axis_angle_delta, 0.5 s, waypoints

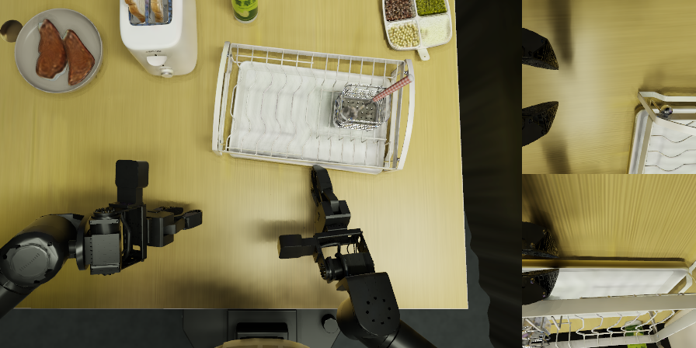R 373 -130 22, 79 16 -59, 60 -6 79, 14. L 277 160 76, 18 -33 -93, -10 -94 32, 41. Camera 301 -2 866, 8 0 -100, 0 -100 0

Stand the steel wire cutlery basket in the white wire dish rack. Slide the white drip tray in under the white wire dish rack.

right position: -1.3 0.1 -0.1; rotation: -0.35 -0.88 -0.32 0.3; gripper: 0.2
left position: 0.0 0.0 0.0; rotation: 0.89 -0.29 0.34 0.1; gripper: 4.1
